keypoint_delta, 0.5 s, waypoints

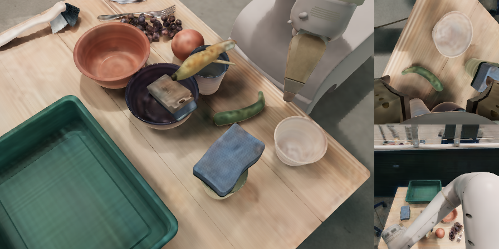R 181 472 330, -16 92 -36, -33 -40 -86, 152. Camera 597, 0 89 46, 100 0 0

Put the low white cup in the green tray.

R518503502500500496511498494
